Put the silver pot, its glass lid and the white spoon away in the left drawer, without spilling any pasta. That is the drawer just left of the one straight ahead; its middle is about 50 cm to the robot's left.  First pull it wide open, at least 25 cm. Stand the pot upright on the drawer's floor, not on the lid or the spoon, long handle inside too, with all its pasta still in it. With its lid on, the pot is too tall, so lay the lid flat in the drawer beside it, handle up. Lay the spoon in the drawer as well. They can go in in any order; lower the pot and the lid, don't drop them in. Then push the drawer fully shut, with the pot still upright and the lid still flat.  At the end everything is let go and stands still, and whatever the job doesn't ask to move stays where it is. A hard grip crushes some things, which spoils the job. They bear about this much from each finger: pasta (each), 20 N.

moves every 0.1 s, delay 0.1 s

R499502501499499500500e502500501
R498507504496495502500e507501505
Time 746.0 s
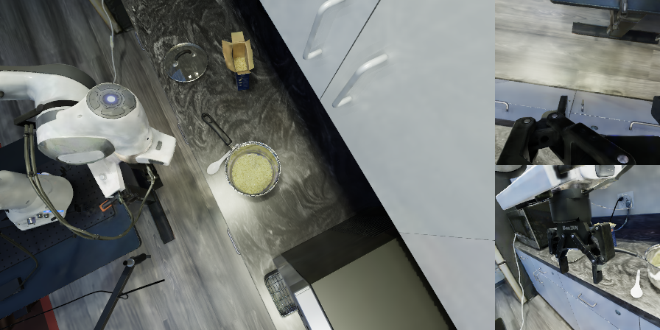C578 R427687286482597483443504582088e332575273

R496514510491490504500e514502511
R494523516484483506500e524504519
R491531523478477508500e533506527
R489537530474472509500e541510534
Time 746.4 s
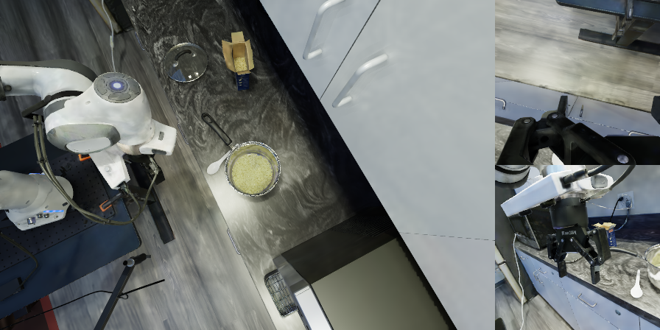C578 R425692290482593470432510572088e336576277

R489542536471467510500e547515540
R491545543469462509500e551520545
R492548553469457508500e554526550
R490551567471454506500e554533554
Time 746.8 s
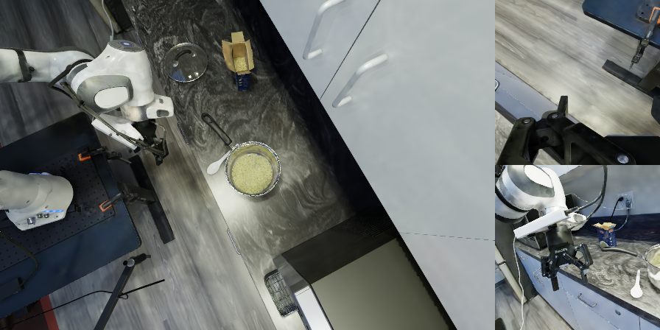C578 R420705303493578438408519535088e347580289

R485554581474451504500e552539557
R478556594479448503500e549545557
R467557607484447502500e545550557
R454557617491448501500e540554555
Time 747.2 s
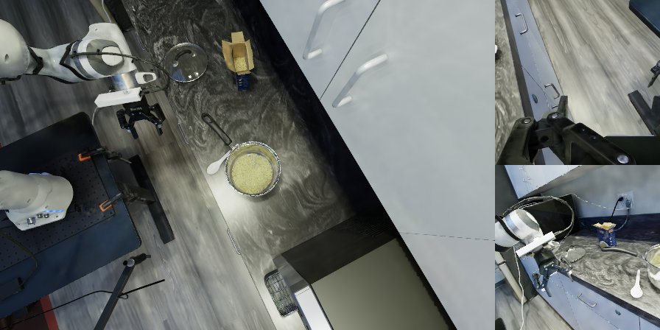C578 R411722329530563428405517475088e360590304

R439554625498450500500e534557553
R456537589501467500500e524543536
R446532589505470501500e521544534
R436526596510469502500e518545531
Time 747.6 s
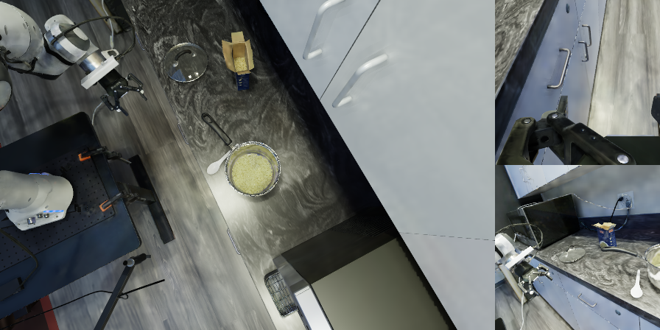C578 R393736361559563449426516435088e367603318

R416520609515467503500e517549533
R433513579512478502500e512539526
R427507576514480503500e509540525
R426501576516482504500e508541523
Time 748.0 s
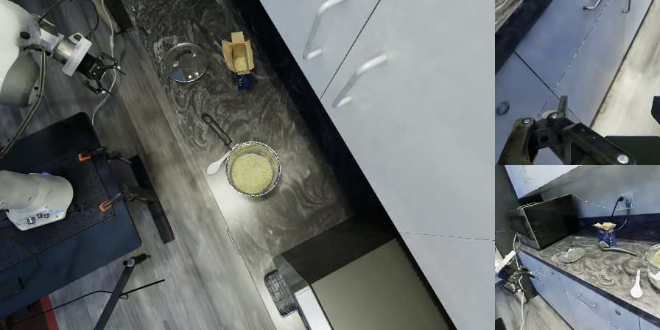C578 R369740388568570478449524417088e370613326

R420493580519482505500e508542523
R420487573519485506500e505541522
R431485561517489506500e503537519
R448487546514494505500e503531515
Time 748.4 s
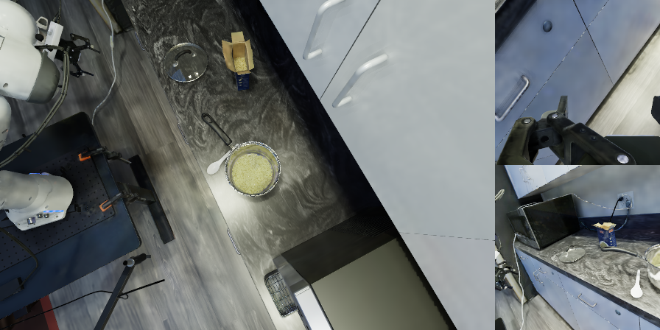C578 R344736410565576506464538414088e371622331

R468491531510497503500e502524510
R485496518506500502500e502516507
R495499510503501500500
R500499506
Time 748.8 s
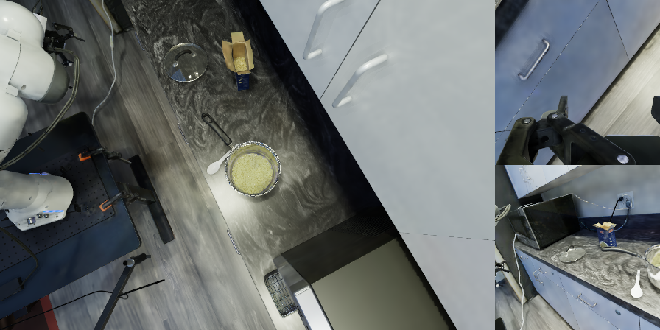C578 R336735417561578514466542416088e372627333

R501498505
R501497505
R501496505
R501497504
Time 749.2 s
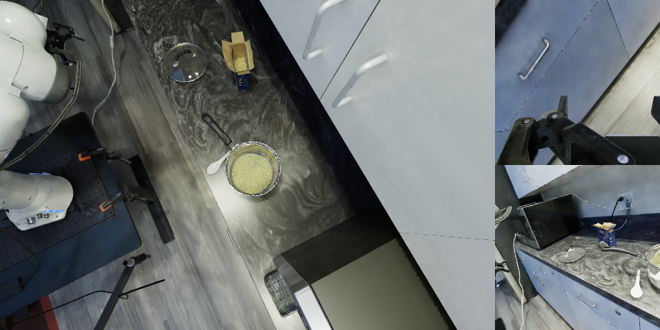C578 R336735417562577514466543416088e372628333

R500498503
R499500502
hold
hold
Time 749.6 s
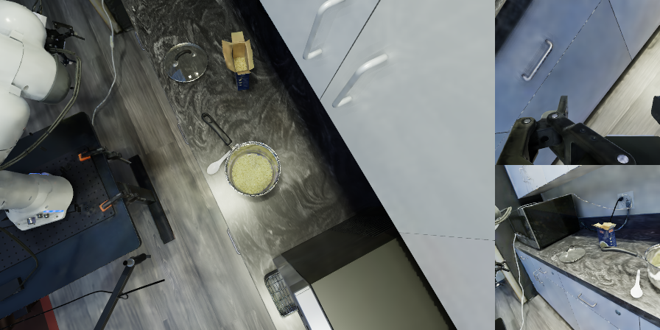C578 R336734418562577515465544417088e372629334

hold
hold
hold
R508504506504503501460
R516507512507505502460
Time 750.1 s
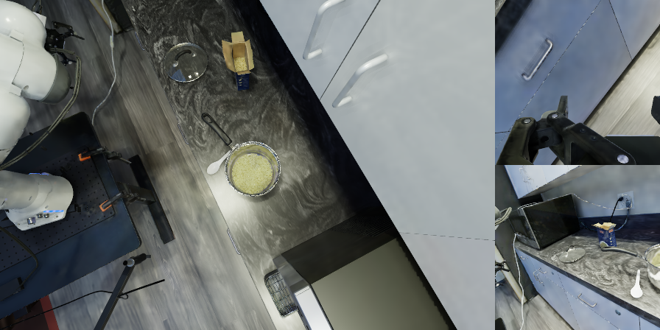C578 R336734418563577515465545418085e372629334

R529515524514510503460
R540523533519513505460
R550531543525517508464
R556536549529519510473
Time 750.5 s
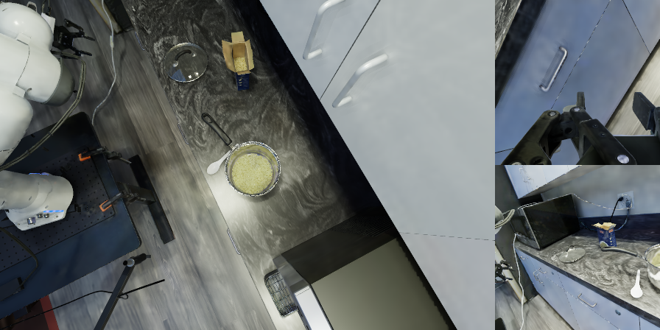C578 R347737427565573521456559432046e374633334

R557539550531520511483
R555541549531520511492
R547542541521514509500
R539543534512508507500
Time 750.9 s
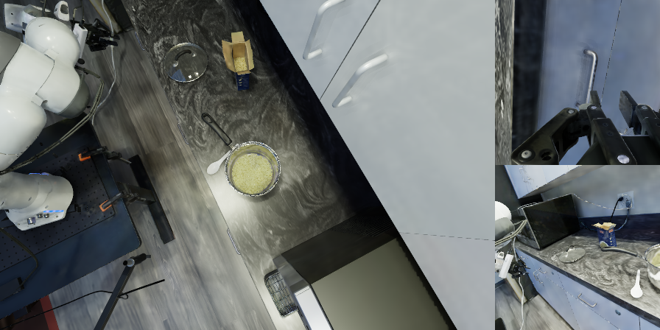C578 R366747441566569530441572463028e378642333

R528537526505503505500
R519530521503501504500
R508519515502499503500
R501510511501498502500
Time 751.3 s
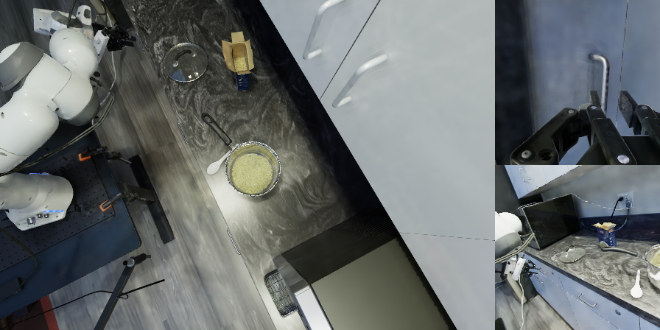C578 R375757446565570530437571469028e379651333

R498505508500497501500
R498502507500497501500
R498502506500497501500
R499502504500497501500
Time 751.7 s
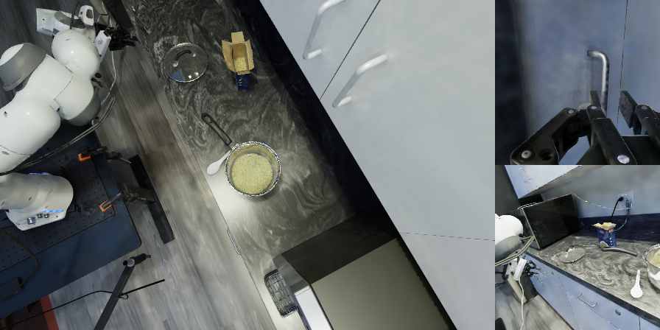C578 R374757448565570530437571470028e378652334

R500502503500497501500
hold
hold
R500498500
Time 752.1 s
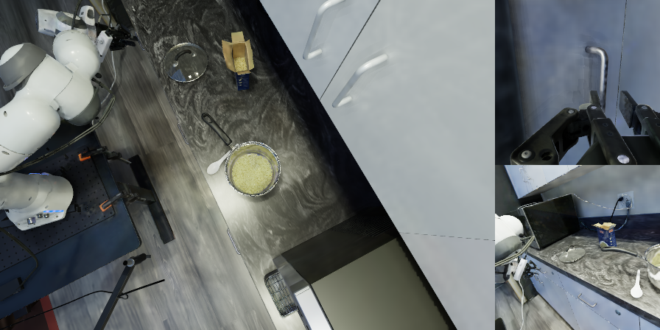C578 R374759449563571531436570469028e378652334

R500498500
R500497499
R500497499
R501498499
R500498499
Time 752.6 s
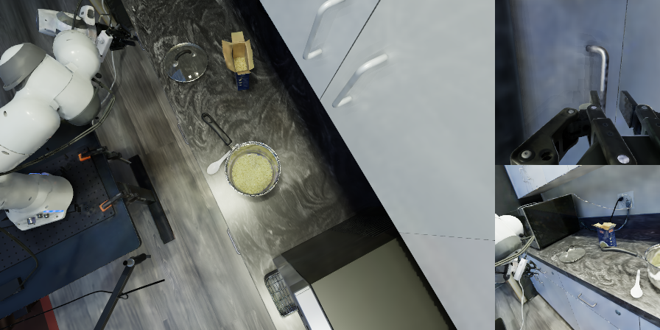C578 R374758449563571532437570468028e378652334

hold
hold
R499500498
R499500498
hold
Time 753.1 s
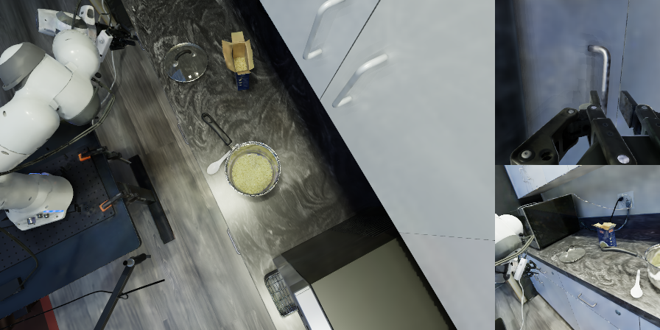C578 R374758449563571532437571468028e378652334

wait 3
R506505502
R511511504
R515515507
R517517510
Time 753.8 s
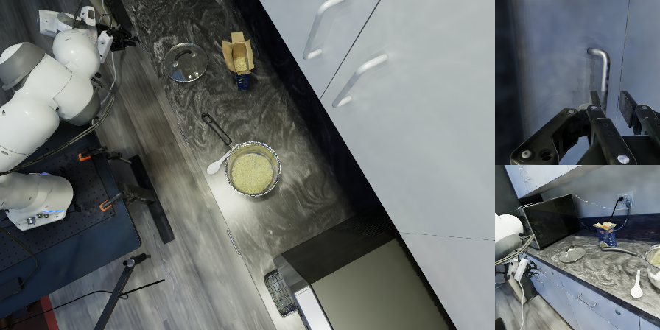C578 R376759448563571532437571468028e379652334

R512514510
R506512509e495510505
R500510508500500501471e494510506
R498509507499500501471
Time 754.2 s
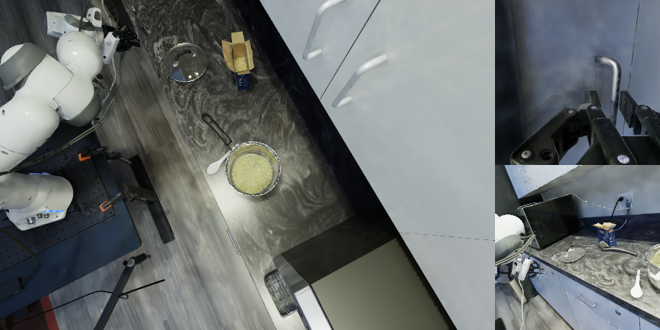C578 R380761449564570532437571468025e378652334

R498508506499501501474
R499506505499501501484
R502504506500501501491
R502504506500501501491
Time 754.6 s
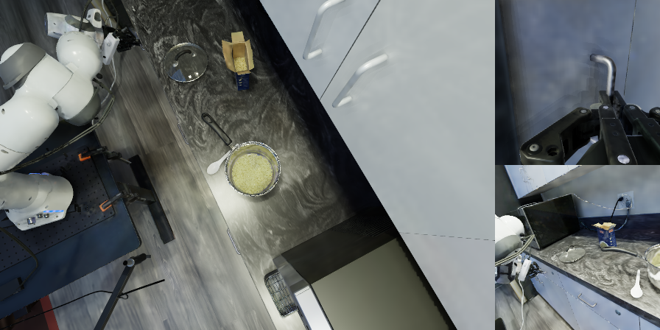C578 R379762449563570532437571468009e378652335

R502504506500501501491
R502504506
R502504506
R502504506
R502504506
R495504503
R488504499
R475504493
R463504487
R446504478
R432504471
R421504466e487490511
R415504463e485491512
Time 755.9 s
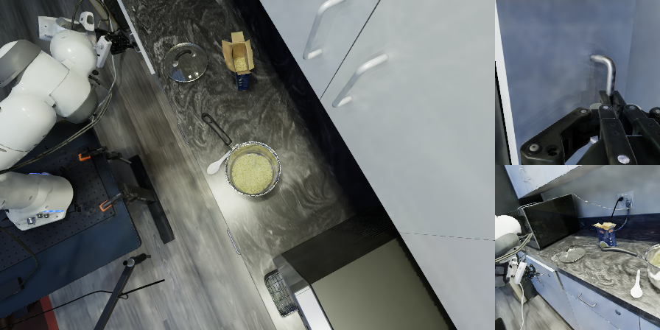C578 R368762444565569532439572469009e376651336

R413504462499500503491
R413504462499500503491
R415504463499500504491
R416504464499500504491
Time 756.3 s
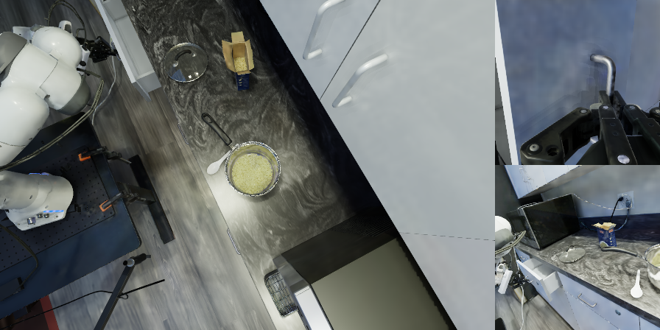C578 R348762434566568532439573469009e371648340

R418504464499500504491
R419504465499500504491
R422503467499500504491
R426503468499500504491
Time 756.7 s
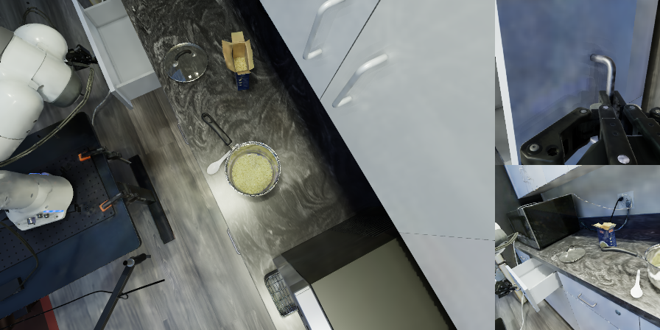C578 R329762424566568532439573469009e364647344

R434503472499500504491
R441503476499500504491
R453503482499500504491
R461503486499501504491
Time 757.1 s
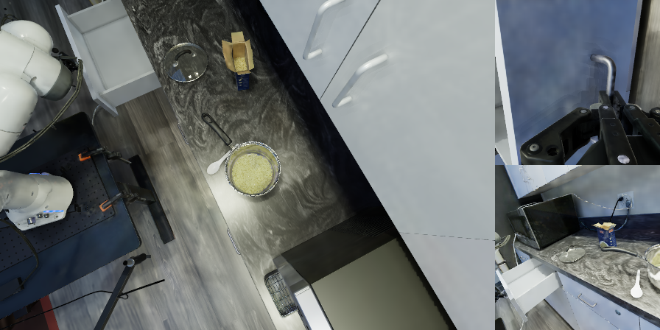C578 R315762417565568533440573468009e358648348

R472503491499501504491
R479503495499501504491
R483503497499501504491
R484503497499501504491
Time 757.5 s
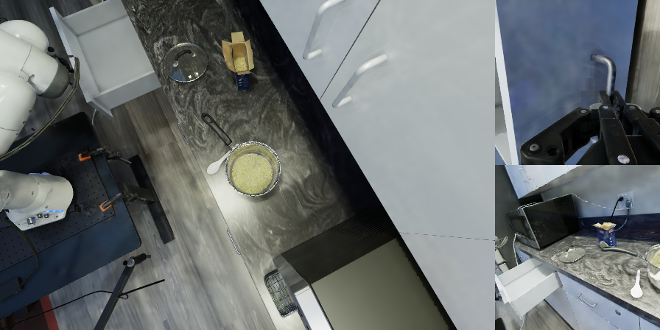C578 R312762416565568533440573468009e356648349

R484503497499501504491
R484503497499501504491
R485503497499501504491
R486503498499501504491
R486503498499501504491
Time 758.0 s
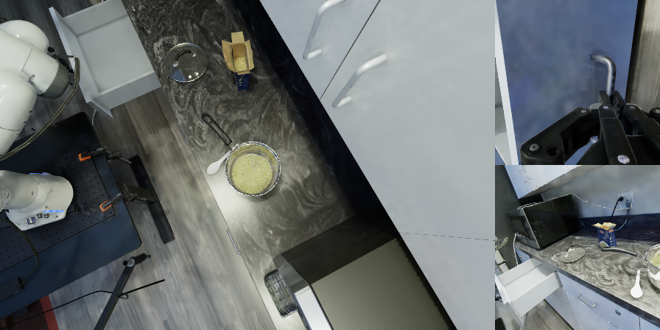C578 R311762415565568533440573468009e356649349

R486503498499501504491
R486503498499501504521
R486503498499501504521
R486502498499501504520
R490501498499502503511
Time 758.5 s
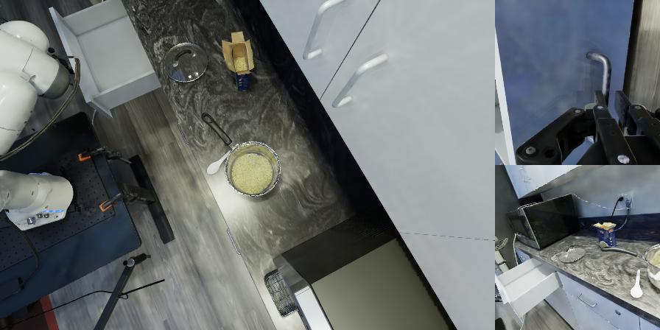C578 R308763415564570533438572468027e356649349

R492493497
R489487493e496493501
R488475484503501506500e511481493
R490465475507500510500
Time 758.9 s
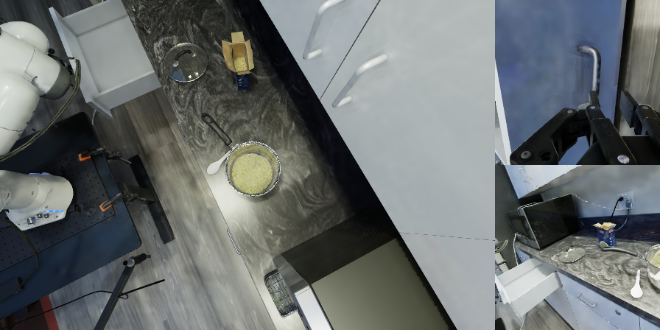C578 R304761414561572533435569468030e358649348

R501455466513498517500
R514448459517497523500
R525446457521495526500
R531447453522495527500
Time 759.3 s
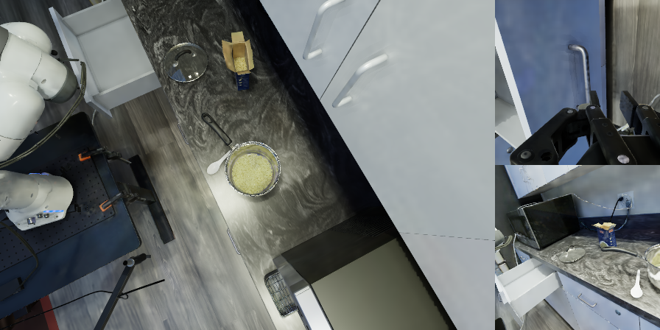C578 R300749408544579544421557477030e371643337

R533452454522494527500
R531456456522495526500
R537459464518499524500
R543461471513504522500
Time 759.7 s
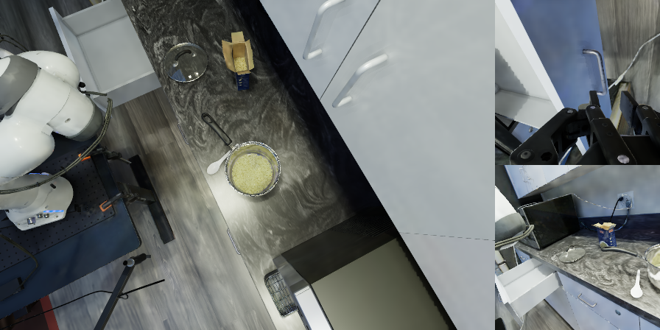C578 R308737397517577562407534483030e393636309

R556465485506510519500
R566468497500514516500
R574475508495517514500
R578481516491517512500
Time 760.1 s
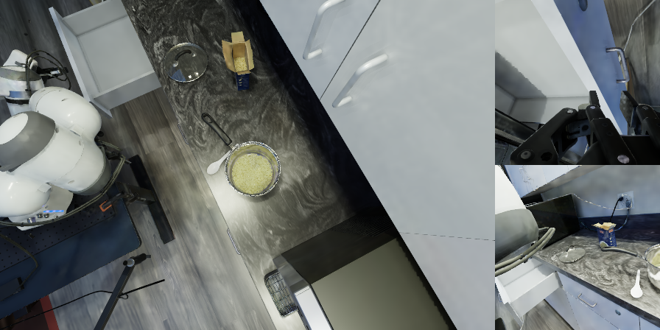C578 R326728395509578561401513498030e401635282

R581484522490517512500
R583486526489517511500
R584486524489517511520
R585485521489518511520
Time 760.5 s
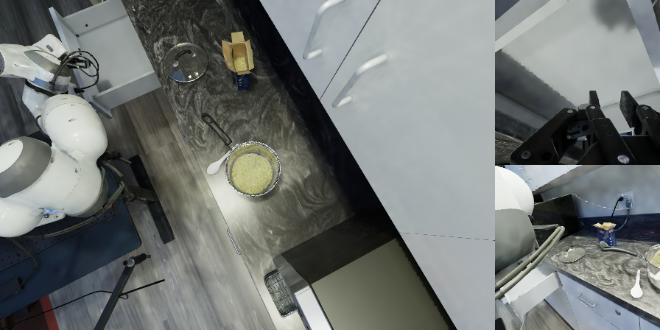C578 R350725402508586550402499518032e401634272

R586483516489518510517
R586482512489519509508
R588481505487520507500
R588481499486521506500
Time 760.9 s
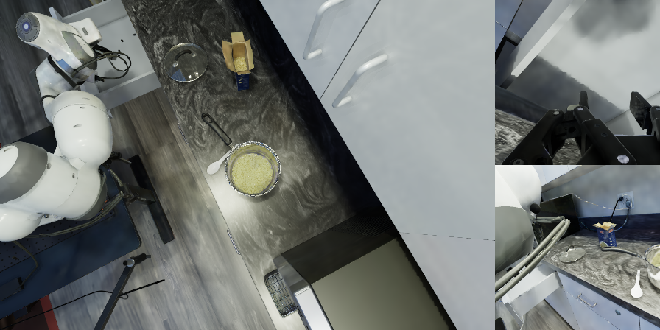C578 R375720407505592539409489539050e401633271

R588480494485521505500
R587479491484521505500
R587479489484521505500
R586478490483521505500
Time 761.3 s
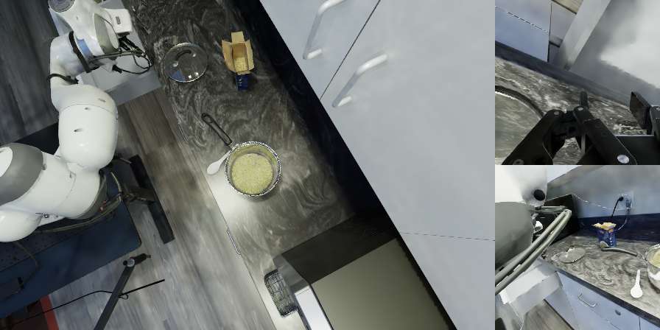C578 R401715406505597525422488561050e401632272

R584478491483521505500
R582477492483520505500
R574478493484518504500
R567480492485516503500
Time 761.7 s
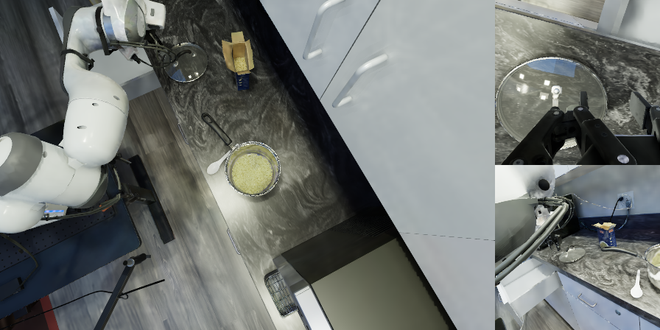C578 R424709404502599512439492579050e401632278

R553485492487512502500
R542488492489509502500
R527491491491504501500
R517493491493501500500
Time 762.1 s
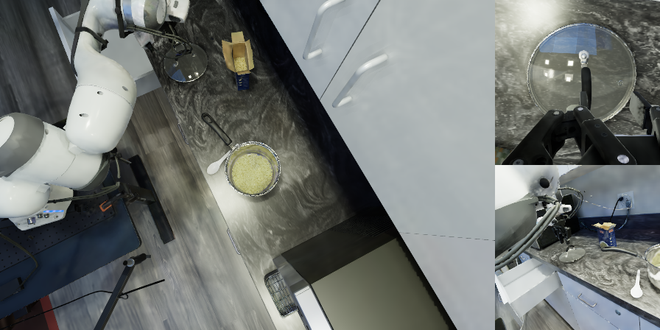C578 R437706405499600505449495586050e400632286

R510495489494500499500
R507496488494499499500
R507497487494499499500
R507497487494499499500
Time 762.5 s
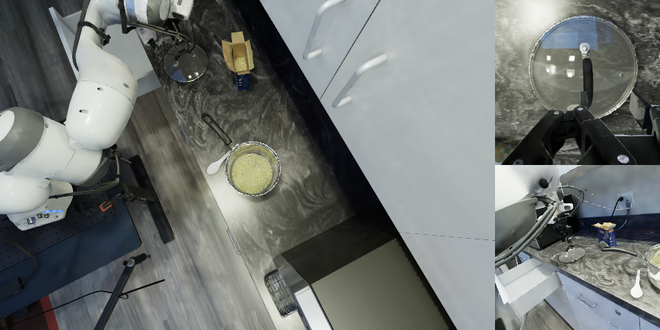C578 R438706405499600504450496586050e400632288

R506497489495499499500
R504496493497499499500
R502497496
R501499498
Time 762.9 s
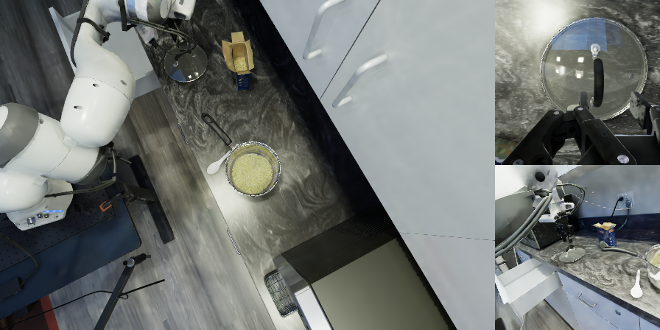C578 R439705402499600500449500586050e399630289

hold
R499503500
R499503500
R498502501
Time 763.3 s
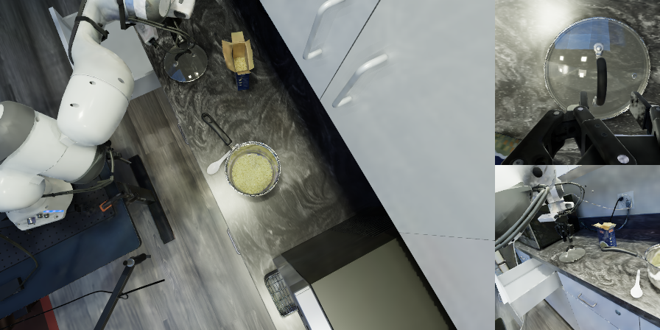C578 R440705402500600499449501586050e399629289

R498502501
R498501501
R498501501
R498501501
R498501501
R498501501
R498501501
R498501501
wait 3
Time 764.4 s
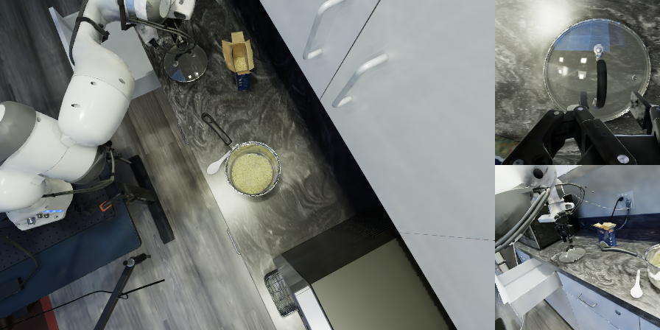C578 R439705402499600499449500586050e399630289

hold
hold
hold
hold
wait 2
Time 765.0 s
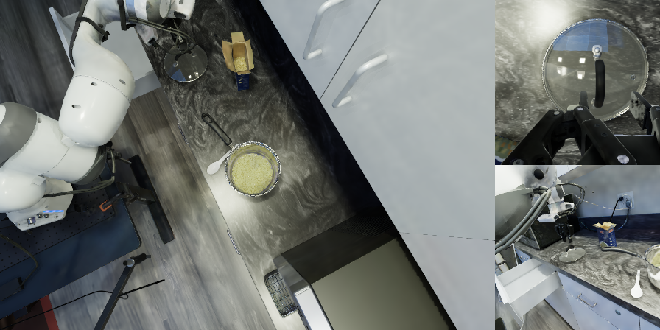C578 R439705402499600500449500586050e399630289

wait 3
R500507500500499499500
R500515498500497499500
R500524497500497499500
R502531497500497499500
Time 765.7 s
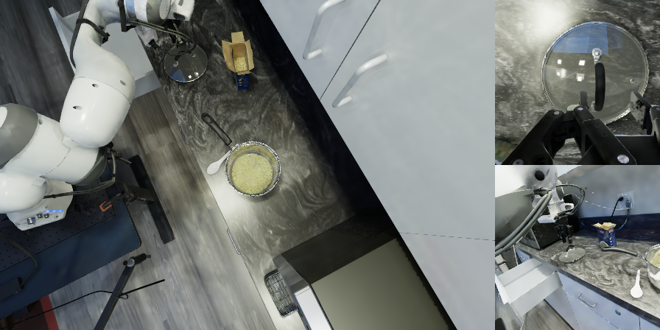C578 R438707401499600500448499585050e399631288

R503531498
R504528499
R504518500
R505509500
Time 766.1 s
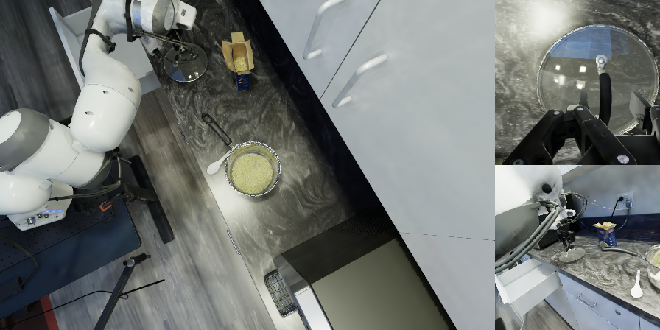C578 R437715401497600500447498585050e401634287

R506504500
R506502499499499497500
R505502499
R504501499
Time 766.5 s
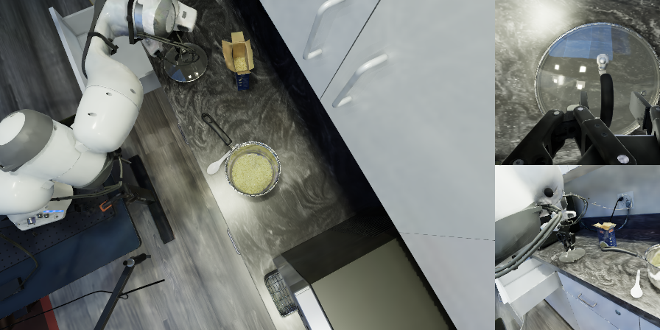C578 R438716401498600500446499584050e401635287

R502500499
hold
hold
hold
hold
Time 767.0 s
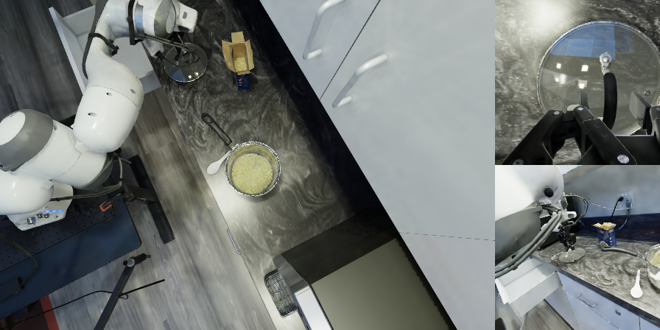C578 R439717401499600500446500584050e401635288

hold
hold
hold
hold
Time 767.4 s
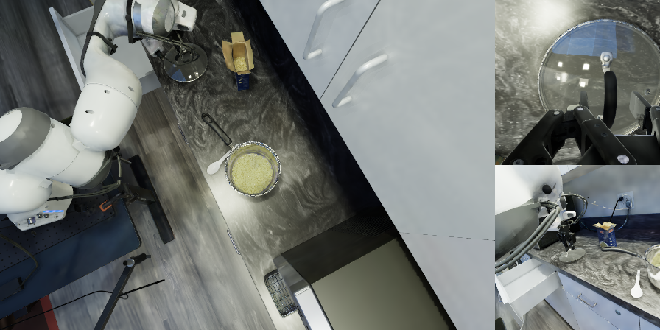C578 R439716401500600499446501584050e400634288

hold
hold
R499500501501500501460
R499500501501500501460
R499500501501500501460
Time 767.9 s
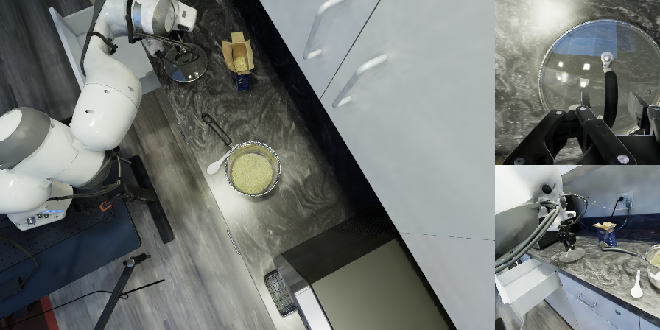C578 R439716401500600499446501584037e400634288

R499501500500500501463
R499501500500500501473
R499501500500500501482
R499501500500500501487
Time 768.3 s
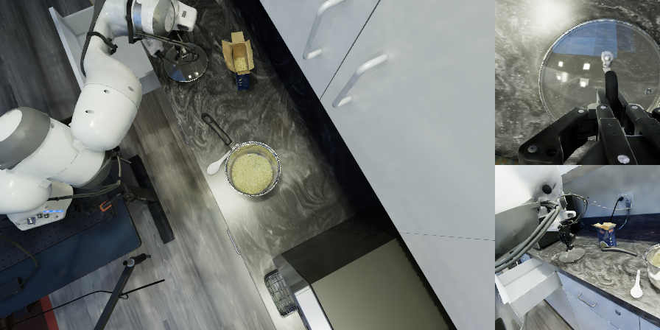C578 R439716401500600499446501584013e400634288

R499501500500500501487
R499501500500500501487
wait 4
R497491501
R494481501
R481472500500501500490
R468462498
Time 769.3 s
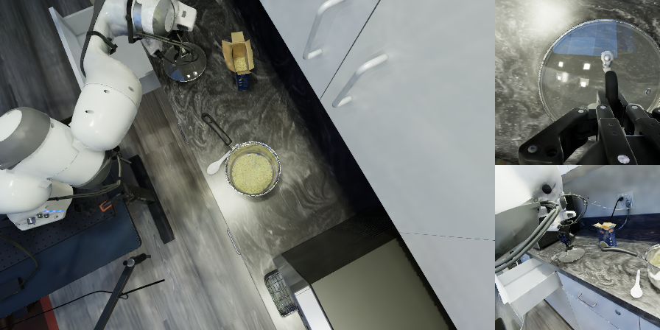C578 R437715402498600500446499584013e400633287

R447464492499503498490
R430470485498505497490
R419478479497506497490
R415483475497506496490
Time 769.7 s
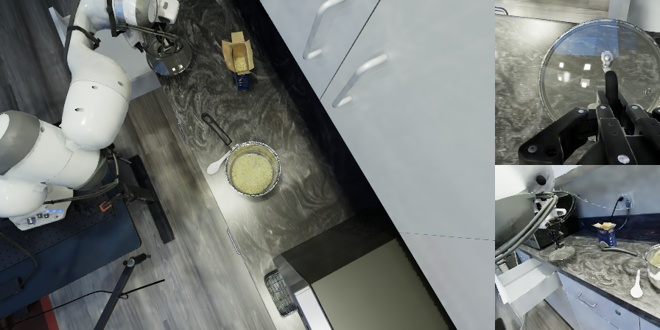C578 R419709403496600501448497585013e400630284

R414486477498506496490
R415488480499507495490
R418495491500507495490
R421502502501507495490
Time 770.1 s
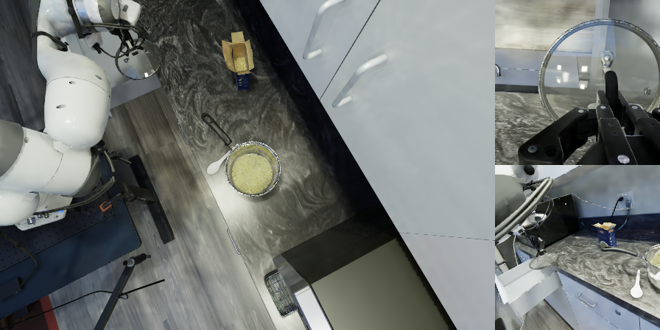C578 R391709398495600498452500588013e399626282

R430513518502507495490
R437522533502506494490e489491543
R451532549503506494490e488500559
R462539559503505493490
